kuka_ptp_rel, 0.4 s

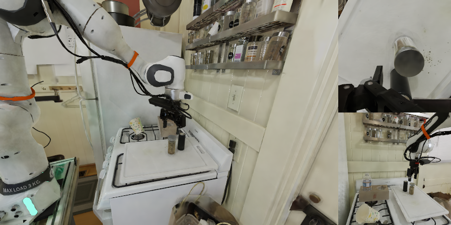R joints 2 6 -6 -121 1 126 -24, 557 -35 173, -1 1 -100, -32 95 1, 87. Camera 262 -551 470, 45 84 -32, 89 -46 5

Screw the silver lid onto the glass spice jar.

PTP_REL {A1 -0.04, A2 0.85, A3 0.04, A4 -0.65, A5 0.14, A6 1.51, A7 -0.10}
